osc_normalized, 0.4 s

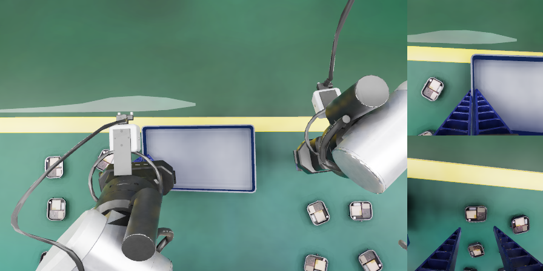R 326 -206 56, 0 0 -100, 14 -99 0, 56. L 331 124 57, 50 4 -87, 7 -100 0, 7. Camera 300 5 709, 11 1 -99, 0 -100 -1

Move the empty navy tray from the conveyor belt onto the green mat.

[0.000, 0.000, 0.000, 0.000, 0.000, 0.000, -0.07, -0.159, -0.085, -0.066, 0.007, 0.000, 0.018, 1.00]
